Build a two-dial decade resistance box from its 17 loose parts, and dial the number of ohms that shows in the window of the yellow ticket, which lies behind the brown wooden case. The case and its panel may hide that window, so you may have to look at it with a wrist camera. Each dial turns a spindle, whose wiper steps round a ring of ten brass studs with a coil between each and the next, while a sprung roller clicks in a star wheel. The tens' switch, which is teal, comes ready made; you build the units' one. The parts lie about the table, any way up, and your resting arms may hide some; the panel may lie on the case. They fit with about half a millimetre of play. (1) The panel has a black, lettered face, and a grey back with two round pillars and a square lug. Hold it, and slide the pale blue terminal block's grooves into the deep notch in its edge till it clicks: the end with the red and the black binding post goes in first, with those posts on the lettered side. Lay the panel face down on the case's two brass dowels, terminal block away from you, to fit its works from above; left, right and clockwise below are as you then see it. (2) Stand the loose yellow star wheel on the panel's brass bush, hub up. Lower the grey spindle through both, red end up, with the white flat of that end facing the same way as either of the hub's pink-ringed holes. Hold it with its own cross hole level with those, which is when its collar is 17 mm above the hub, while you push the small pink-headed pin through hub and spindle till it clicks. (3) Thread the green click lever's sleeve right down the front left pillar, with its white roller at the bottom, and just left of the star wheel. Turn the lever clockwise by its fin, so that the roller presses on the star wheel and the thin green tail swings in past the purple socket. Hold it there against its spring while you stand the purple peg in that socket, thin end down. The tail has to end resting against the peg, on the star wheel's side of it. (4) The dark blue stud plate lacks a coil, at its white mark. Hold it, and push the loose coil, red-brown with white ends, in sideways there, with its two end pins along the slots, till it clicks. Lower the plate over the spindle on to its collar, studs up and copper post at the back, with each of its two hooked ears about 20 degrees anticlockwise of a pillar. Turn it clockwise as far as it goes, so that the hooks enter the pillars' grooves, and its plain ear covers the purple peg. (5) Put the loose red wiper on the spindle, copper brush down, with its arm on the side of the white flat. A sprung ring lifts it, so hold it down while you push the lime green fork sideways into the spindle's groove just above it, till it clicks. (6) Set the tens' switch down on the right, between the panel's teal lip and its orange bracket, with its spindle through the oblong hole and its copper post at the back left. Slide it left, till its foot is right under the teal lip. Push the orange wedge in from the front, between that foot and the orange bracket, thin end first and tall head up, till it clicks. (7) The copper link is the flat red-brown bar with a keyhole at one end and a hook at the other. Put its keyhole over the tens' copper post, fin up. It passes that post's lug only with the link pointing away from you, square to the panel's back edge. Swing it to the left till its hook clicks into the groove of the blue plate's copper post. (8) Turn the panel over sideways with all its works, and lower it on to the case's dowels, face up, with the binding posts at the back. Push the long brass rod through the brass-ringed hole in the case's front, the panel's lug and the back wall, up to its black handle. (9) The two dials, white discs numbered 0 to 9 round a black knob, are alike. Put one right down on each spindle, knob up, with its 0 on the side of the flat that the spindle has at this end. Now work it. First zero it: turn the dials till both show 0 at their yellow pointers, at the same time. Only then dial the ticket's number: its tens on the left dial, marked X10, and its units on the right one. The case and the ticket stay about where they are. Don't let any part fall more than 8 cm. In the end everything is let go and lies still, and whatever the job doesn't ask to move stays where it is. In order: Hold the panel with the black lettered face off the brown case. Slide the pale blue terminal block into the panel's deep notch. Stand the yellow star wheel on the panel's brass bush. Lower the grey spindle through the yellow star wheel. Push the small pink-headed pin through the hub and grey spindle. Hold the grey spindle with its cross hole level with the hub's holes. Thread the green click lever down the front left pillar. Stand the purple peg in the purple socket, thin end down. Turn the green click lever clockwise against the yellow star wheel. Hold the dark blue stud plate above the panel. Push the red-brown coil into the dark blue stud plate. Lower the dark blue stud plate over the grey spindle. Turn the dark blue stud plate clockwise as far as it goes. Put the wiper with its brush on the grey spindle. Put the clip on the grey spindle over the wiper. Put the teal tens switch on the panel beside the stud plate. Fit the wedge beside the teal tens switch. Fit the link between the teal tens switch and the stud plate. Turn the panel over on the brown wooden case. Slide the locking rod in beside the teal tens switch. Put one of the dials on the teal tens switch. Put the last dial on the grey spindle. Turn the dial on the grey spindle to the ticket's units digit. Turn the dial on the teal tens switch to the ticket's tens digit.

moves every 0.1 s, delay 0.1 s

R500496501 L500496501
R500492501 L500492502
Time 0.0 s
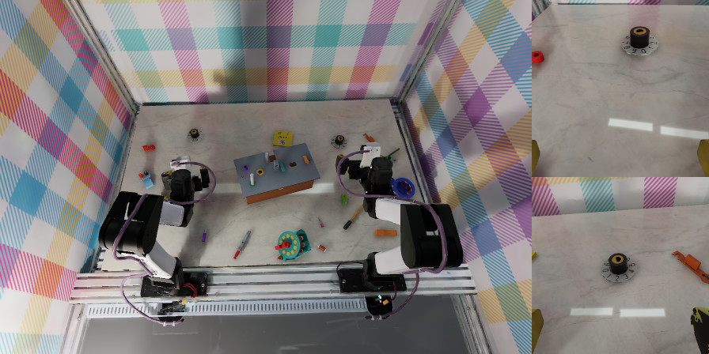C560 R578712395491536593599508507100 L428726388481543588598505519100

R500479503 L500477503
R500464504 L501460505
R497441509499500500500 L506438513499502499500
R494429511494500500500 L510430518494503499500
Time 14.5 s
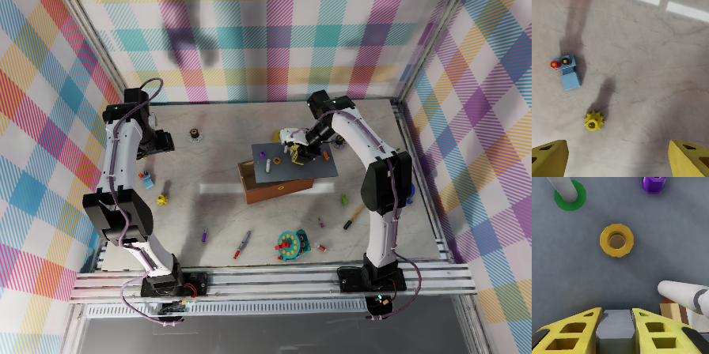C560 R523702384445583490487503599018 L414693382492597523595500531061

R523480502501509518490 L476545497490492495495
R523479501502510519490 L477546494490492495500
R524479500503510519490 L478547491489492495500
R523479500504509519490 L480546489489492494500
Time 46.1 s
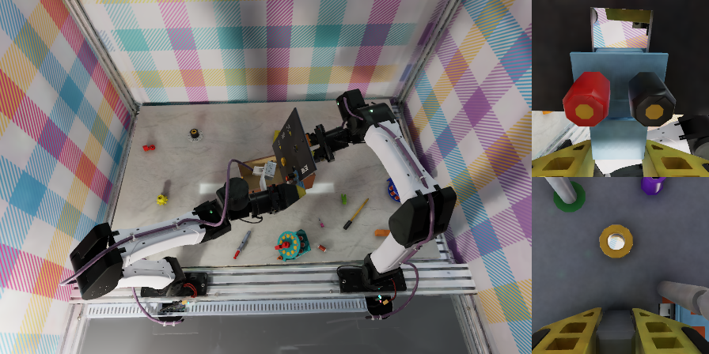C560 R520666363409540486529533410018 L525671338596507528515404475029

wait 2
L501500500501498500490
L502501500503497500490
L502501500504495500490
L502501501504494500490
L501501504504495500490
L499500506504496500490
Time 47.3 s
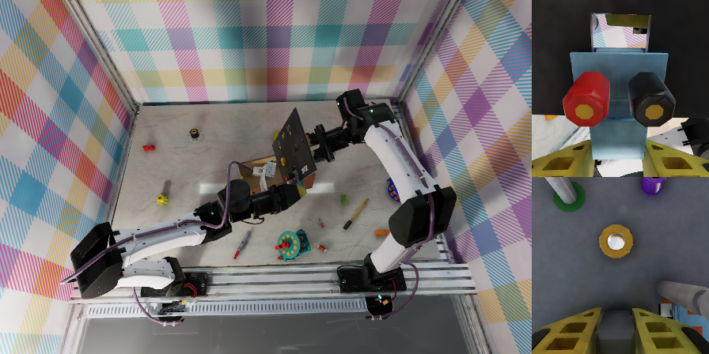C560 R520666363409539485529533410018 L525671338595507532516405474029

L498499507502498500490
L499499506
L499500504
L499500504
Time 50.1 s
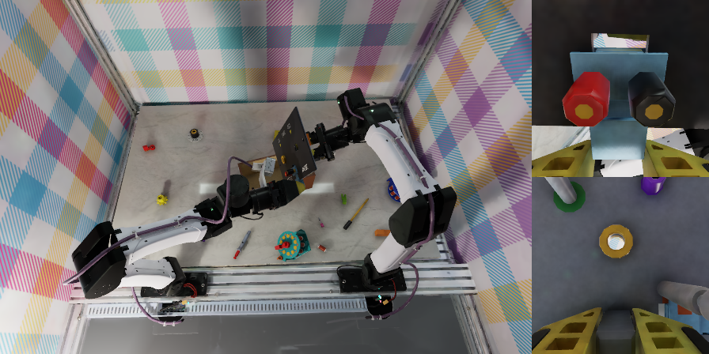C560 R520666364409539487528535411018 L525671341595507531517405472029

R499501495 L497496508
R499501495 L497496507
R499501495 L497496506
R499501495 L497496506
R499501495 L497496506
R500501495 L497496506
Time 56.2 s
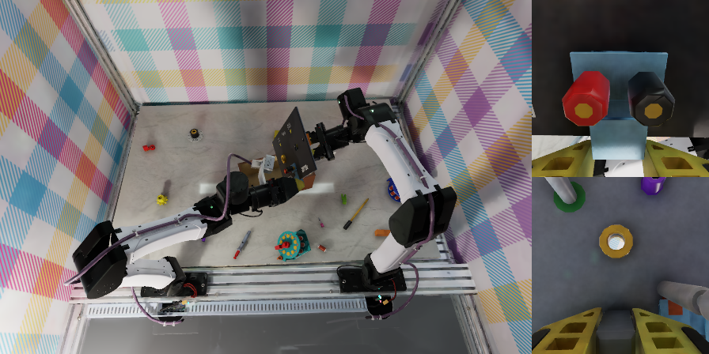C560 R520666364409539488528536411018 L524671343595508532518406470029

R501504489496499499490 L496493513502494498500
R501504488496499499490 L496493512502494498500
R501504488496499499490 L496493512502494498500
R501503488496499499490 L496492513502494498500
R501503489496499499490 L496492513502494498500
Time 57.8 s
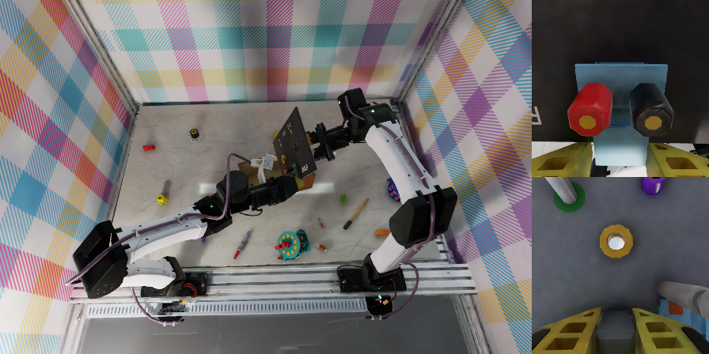C560 R520666364409539488527535410018 L524672344594509534520407470041

L502497495
L502497495
L502498495
L502498495
L502498495
L495497493
L489497491
L480496488
L473496485
R500499502 L472497485
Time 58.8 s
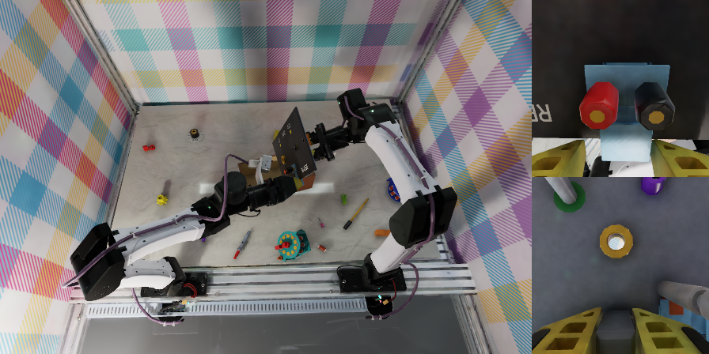C560 R520666363409540487528534410018 L521670345593507536519407469041

R501499506503501501490 L482508480497506502500
R501500508504501500490 L491519475495510505500
R501500508504501500490 L492521475495511506500
R502500508504501500490 L493523473495512506500
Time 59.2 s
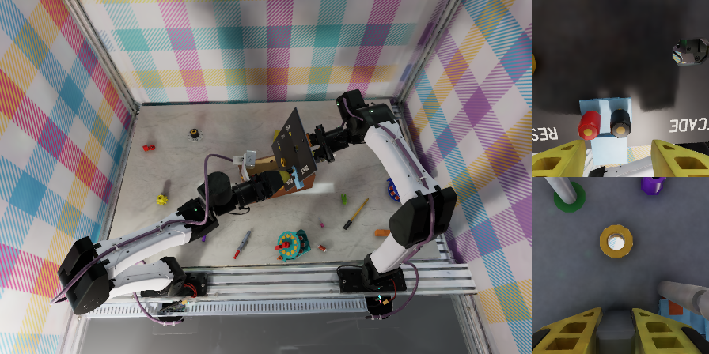C560 R519666362409539485529533410018 L514663346590501543516407466041

R501500508504501500490 L495528471493513507500
R500500506503501500490 L497534471492514509500
R500499505 L498535471492514510500
R500499505 L499535471492514510500
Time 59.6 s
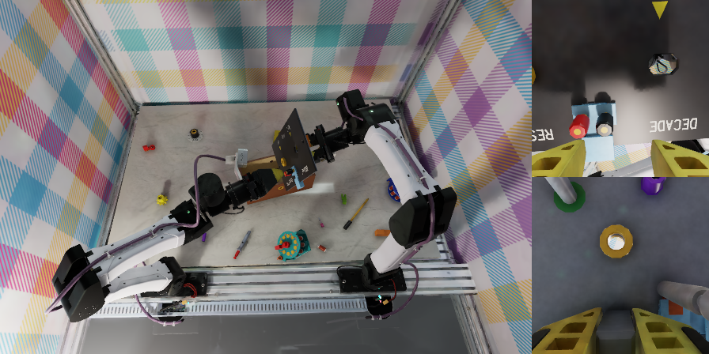C560 R519666363409540486529534410018 L510661346589497545515408465041

R500499504 L502535470492515509500
R500500503 L505536470492515509500
R500500502 L506536471492515510500
L507535471492515509500
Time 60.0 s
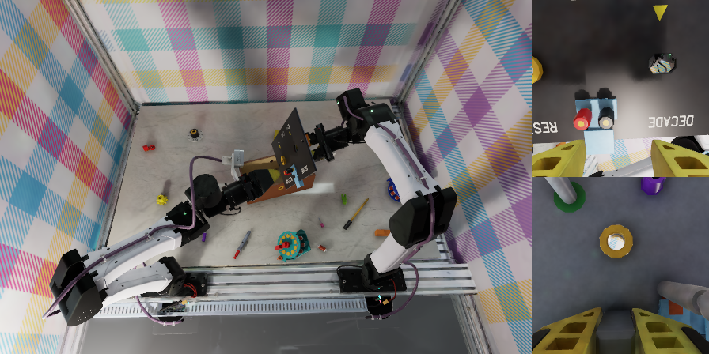C560 R519665363409540486529536411018 L508661346589498546516408465041

L507533471492515509500
L507533472492515509500
L507529474493515508500
L507522478494513506500
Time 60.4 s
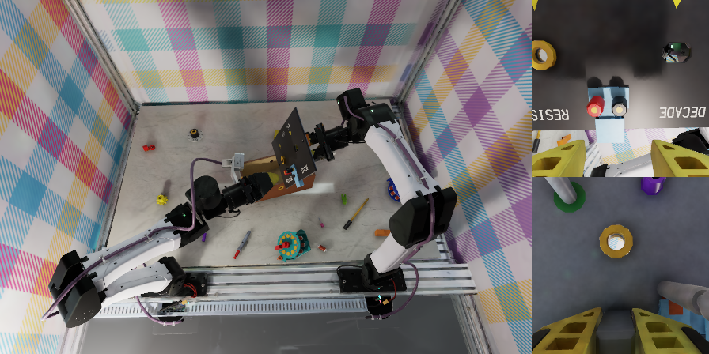C560 R519665363409540487529536411018 L507665344590502544518407468041

L507514482496511504500
L505507486498509502500
L504502490499506501500
L502500494500503500500
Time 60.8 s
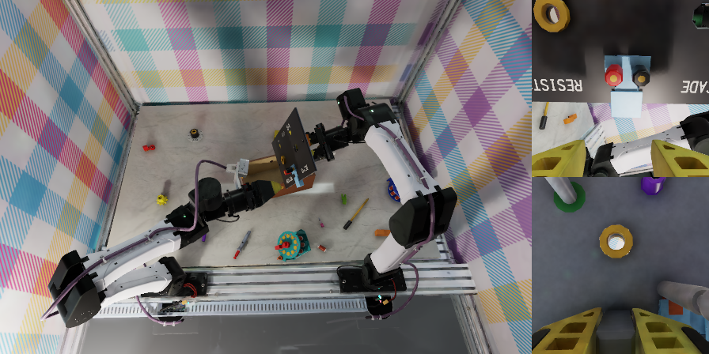C560 R519665363409540487528536411018 L509670340593508535519406470041

L501499498
L500498500
L500498502
L500498502
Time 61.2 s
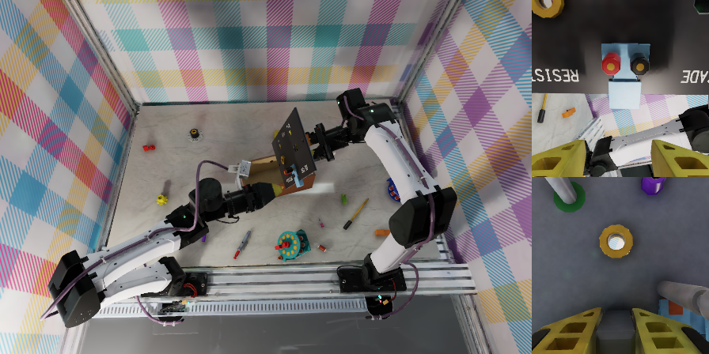C560 R519665364409540487528535411018 L509670339594508533519406470041

L500498502
L500498502
L500499502
L500498502
L500498502
L500498502
R498502501504498500490 L497503509499497502500
R497503501508495499490 L495507516498495504500
R496506503515492499490 L490514527496490507500
R495508504520490498490 L486522536494487510500
R495511503525487497490 L480528544492483513500
R494512503528485496490 L475529548491481515500
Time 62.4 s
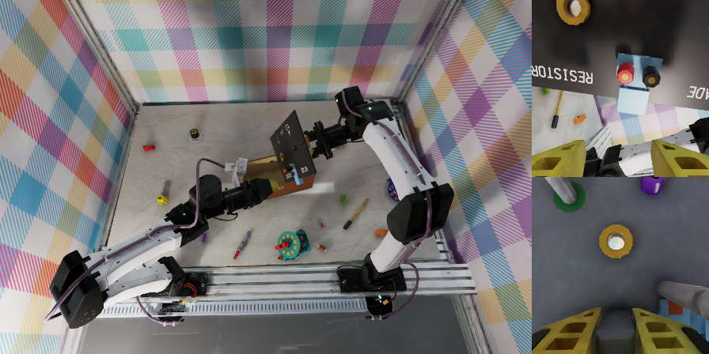C560 R519667366410541488533546417018 L506674345590514540526407475041

R493512502530482495490 L470529548491480515500
R493514501531481495490 L468530547490480516500
R494515501531480495490 L464533544489480516500
R495516499530480495490 L461533541488480516500
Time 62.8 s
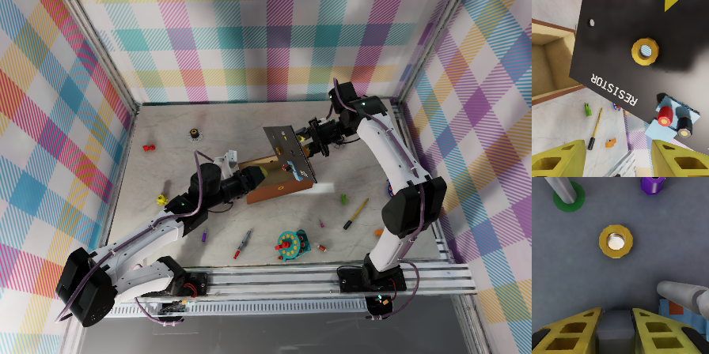C560 R517669370413547488544567440018 L498683359578529555541409490041

R495516500530479495490 L457533537488480516505
R495516500530478495490 L454533534487481516505
R495516500529478495490 L452533530487481517500
R496516499529477494490 L449534527486481517500
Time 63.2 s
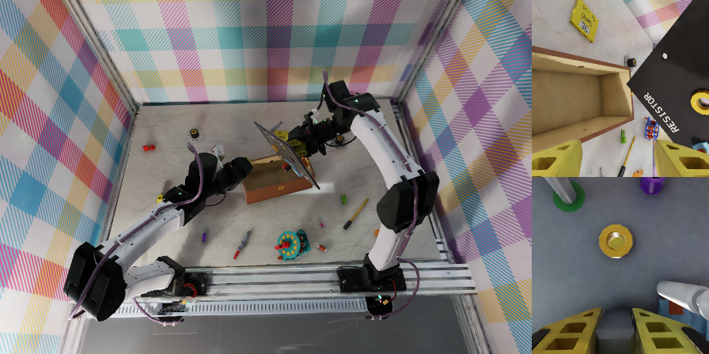C560 R515672373416553487555578470018 L485692370561545565553416510045

R496516499528477494490 L448534522485482517500
R496516499528476494490 L445534519484482516500
R496517499528475494490 L443533514484482516500
R497517498527475494490 L442532510483482516500
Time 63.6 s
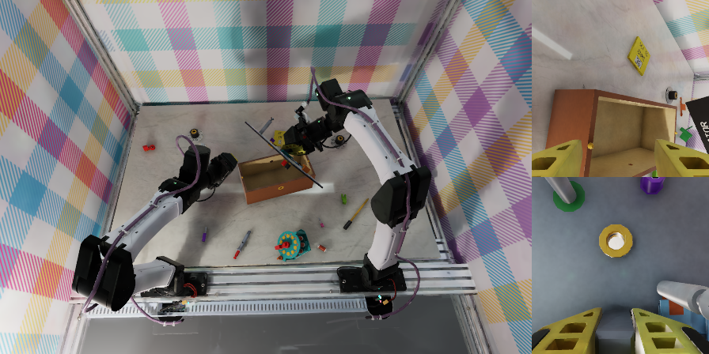C560 R513676375421560487560580504018 L469701377541561568559426531045

R497517498527474494490 L441531505482482516500
R498517498527474494490 L440531501481483515500
R498517499526473495490 L439530496480483515500
R498518499526472494490 L439530491479483515500
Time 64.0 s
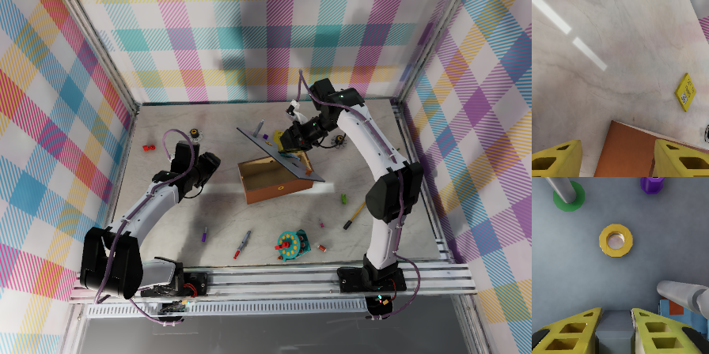C560 R511679377426566487558573538018 L452709380520574564560439552045

R497517499525472494490 L440528486478484514500
R497518498525471494490 L440527482477484514500
R498517497524471494490 L440525476476484513500
R499517498524470494490 L442524472475485512500
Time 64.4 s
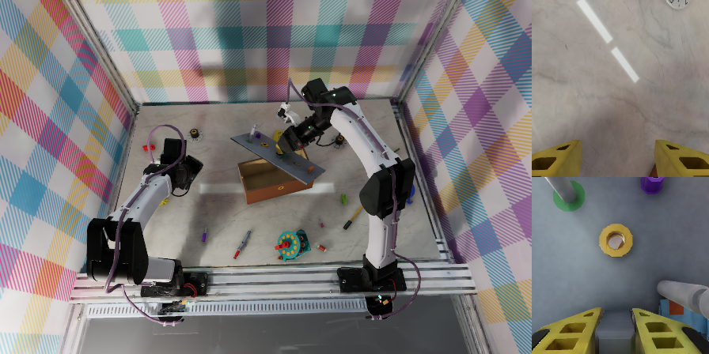C560 R510683379431571487547558567018 L435716379501585553555456571045

R499517498523470494490 L447521469476486511500
R499518498523470494490 L452519468476488510500
R499518497522469493490 L460516468478490508500
R500518497521469493490 L465513469479491507500
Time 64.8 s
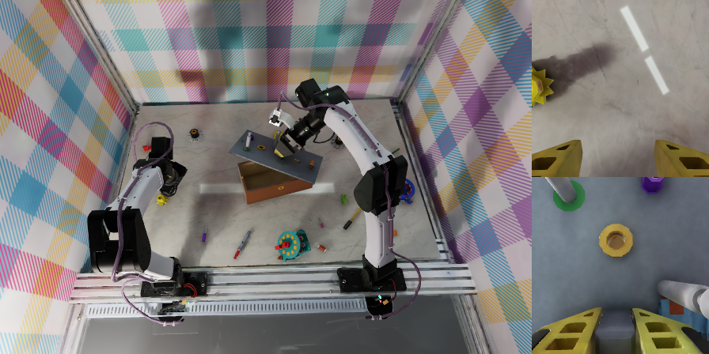C560 R508687381436576487528538588018 L420721373487592537547473584045

R500517497520469493490 L470510470481492506500
R501517496519470493490 L474509471482493505500
R501517495516472493490 L478507473483494504500
R501516495515474494490 L480507475484495504500
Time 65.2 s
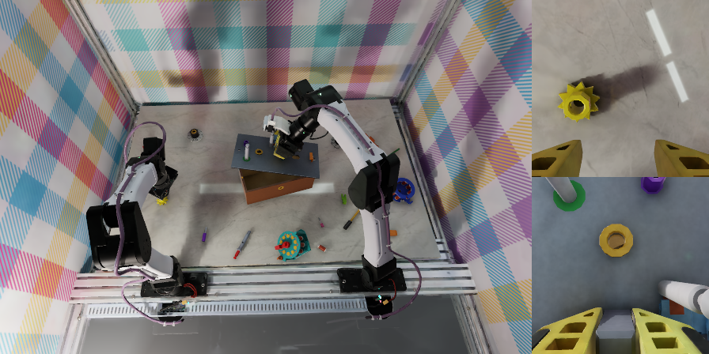C560 R507690382442581488504518598018 L412723368481595526541484590045

R501516495512477494490 L486505479486496503500
R502516494511479494490 L490505482488498502500
R501517495509481494490 L493504484490498502500
R501518494508483495490 L494503486491498501500
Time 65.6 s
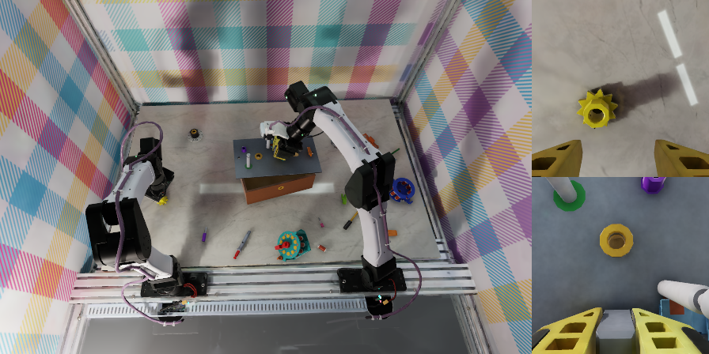C560 R507694383446584488486505599018 L409724366479596521539489591045

R501522494505487495490 L494503486491498501500
R501525494503491496490 L494503486491498501500
R502527493501493496490 L495503487492499501500
R501522495502495497490 L498502489493499501500
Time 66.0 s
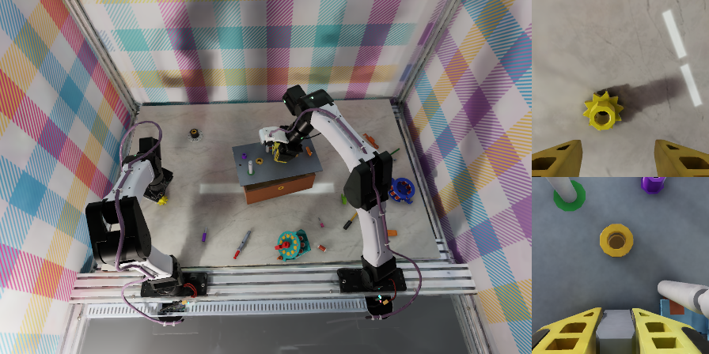C560 R507699382450585486476502597018 L408724365478596517538492592045

R500512496503496498490 L499502492495500500500
R499506496503496498490 L500501495
R500502495503496498490 L501501497
R500501494502496498490 L501500499
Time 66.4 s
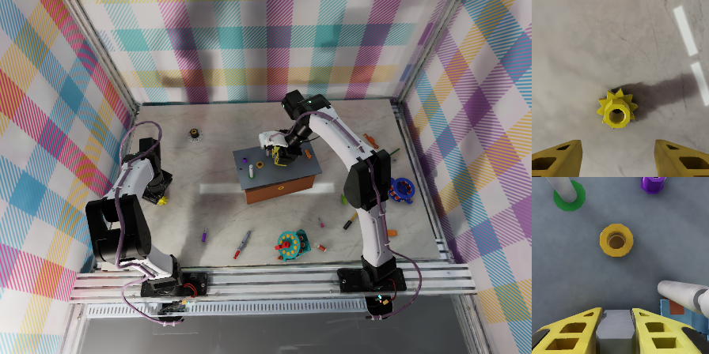C560 R507703383450586485475502597018 L408725363478597512537497593045

R500501493502496498490
R500501493502497498490
R501501494501497498490
R502499495
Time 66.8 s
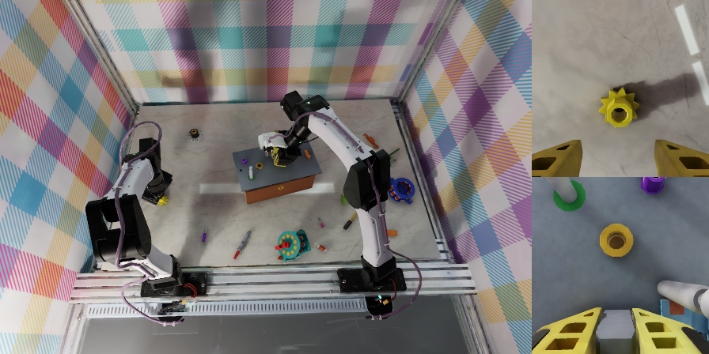C560 R507704382452586485473502596018 L408725363478597512537497593045

R502496498
R502496499
R501495499
R501495499
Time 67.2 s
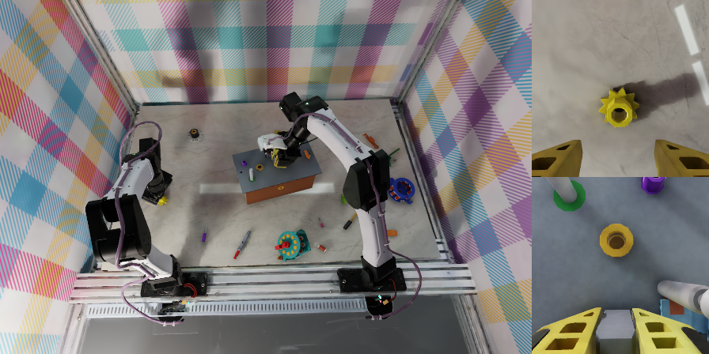C560 R507704382453587485472501596018 L408725363478597512537497593045

R501495499
R501496499
R501498499
hold
hold
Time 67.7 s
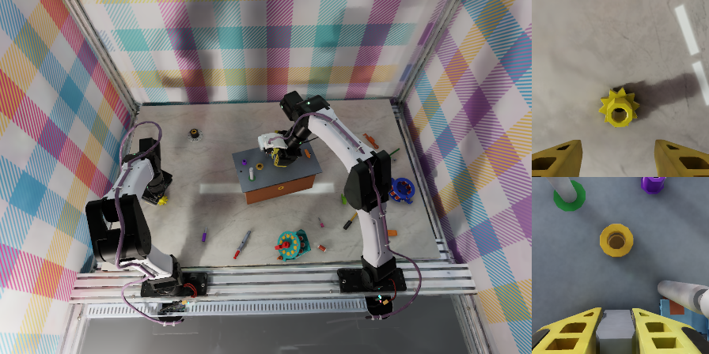C560 R507703381452587486472500596018 L408725363478597512537497593045

R500502499
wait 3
R502506501
R503510503500502500490
R503514504
R500512506
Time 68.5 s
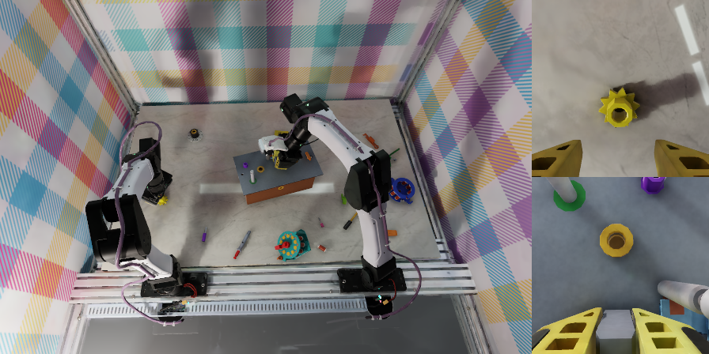C560 R508706380454587483472503596018 L408725363478597512537497593045

R498505508503501502490
R497502509503501502490
R498503508503501502490
R498506506502501502490
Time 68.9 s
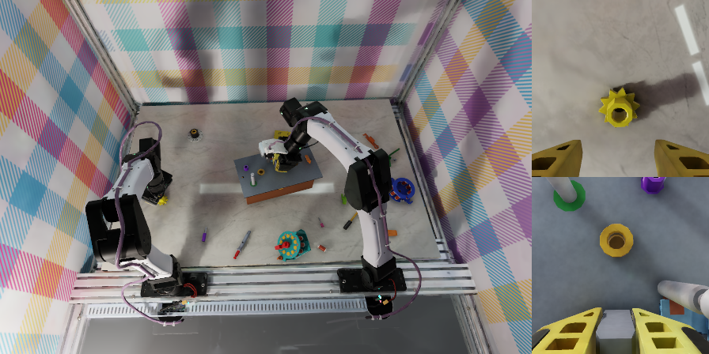C560 R508709380454587483472503596018 L408725363478597512537497593045

R499506506
R499504506
R498504507502501502490
R499503506
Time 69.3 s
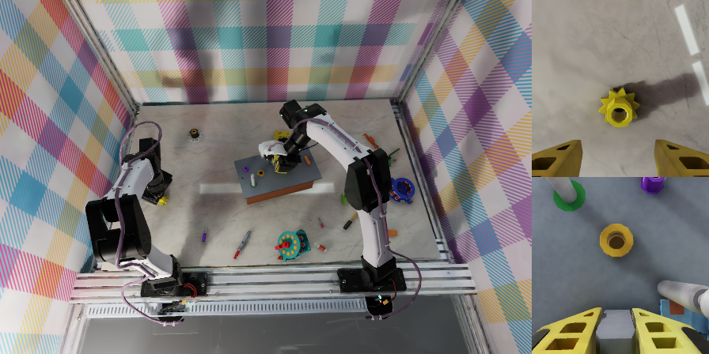C560 R508711380454587483472503596018 L408725363478597512537497593045

R499501506
R499500505
R499500505
R499500505
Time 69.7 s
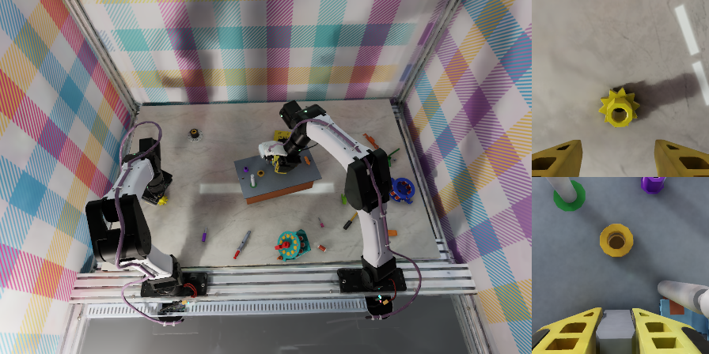C560 R507712380453587484472503596018 L408725363478597512537497593045

R499500505
R500500504
R500500503
hold
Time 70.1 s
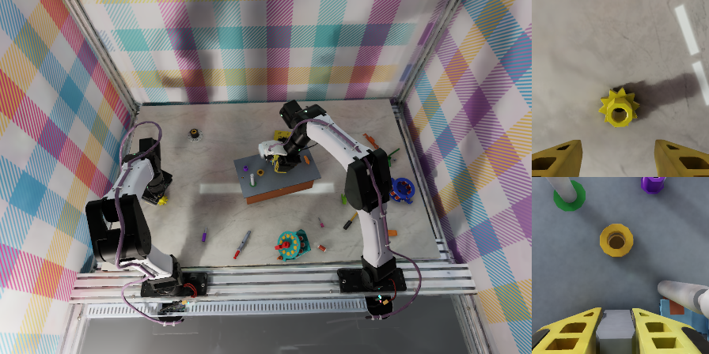C560 R507712381453587485472501596018 L408725363478597512537497593045

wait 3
R499500501
R499500502
R499500502
R499500502
R498500502
R498500502
R498500502
R498500502
R498500502
